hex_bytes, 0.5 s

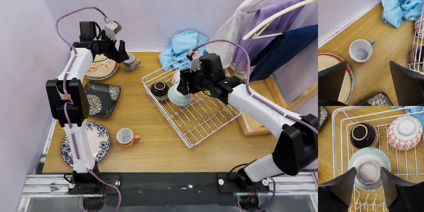R 106 672 482, -51 60 62, 84 20 50, 50. L -183 680 683, 61 50 61, 74 -9 -67, 86. Camera 853, 0 87 49, 100 0 0

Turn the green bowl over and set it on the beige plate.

8836E98B8A1F949B7CE3D7EAACD62974498D419313
